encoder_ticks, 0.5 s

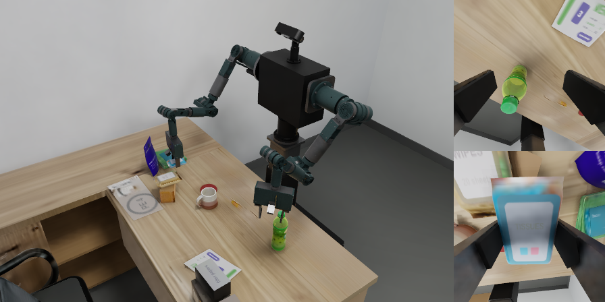R joints -59 86 79 -81 10 111 21, 522 -263 147, -1 1 -100, -18 -98 -1, 51. L joints -112 -105 92 -112 16 132 -36, 437 407 236, 4 -2 -100, 64 -77 4, 80. Camera 1261 1296 1383, -46 -68 -56, -83 56 0
1382,3028,2945,1127,2164,3316,2291,51,769,857,3093,770,2229,3555,1636,80

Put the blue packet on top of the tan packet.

1565,3116,2946,1497,2117,3142,2223,40,769,857,3093,770,2229,3555,1636,80
